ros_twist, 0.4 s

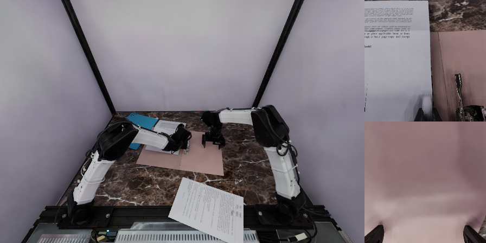R 364 -176 14, 1 0 -100, -14 -99 0, 85. L 408 17 17, 73 -13 -66, -19 -98 -1, 8. Camera -165 3 675, 76 0 -65, 0 -100 -1

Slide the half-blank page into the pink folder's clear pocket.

right_twist: {linear: {x: 0.000, y: 0.000, z: 0.000}, angular: {x: 0.00, y: 0.00, z: 0.00}}
right_gripper: {position: 0.085}
left_twist: {linear: {x: -0.021, y: 0.005, z: 0.000}, angular: {x: 0.00, y: 0.00, z: 0.00}}
left_gripper: {position: 0.000}
